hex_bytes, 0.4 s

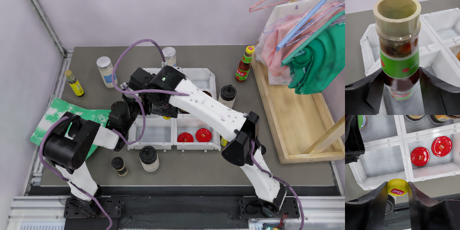R -33 762 444, 10 88 46, 98 0 -21, 31. L -126 854 577, 36 11 93, 93 -4 -36, 51. Camera 969, -2 87 49, 100 2 0

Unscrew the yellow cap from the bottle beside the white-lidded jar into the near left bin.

800800800800800800FFF7F17F58058197FA7EFCFF
